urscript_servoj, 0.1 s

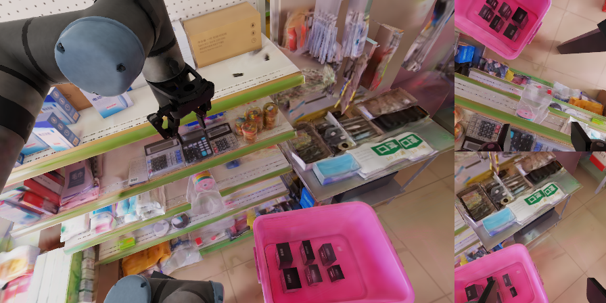R joints -72 -54 -111 -77 81 15, 378 -357 142, 49 -1 -87, 2 -100 2, 88. L joints -75 -70 -99 -101 90 136, 362 255 88, 0 0 -100, -85 52 0, 64. Camera 71 3 468, 53 31 -79, 31 -94 -16
servoj([-1.2481, -0.9371, -1.9345, -1.3522, 1.4113, 0.2543]) # right
rq_move(0) # right
servoj([-1.3136, -1.2274, -1.7197, -1.7675, 1.5712, 2.3699]) # left
rq_move(70) # left

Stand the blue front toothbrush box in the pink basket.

servoj([-1.2663, -1.2482, -1.6935, -1.7730, 1.5712, 2.3735]) # left
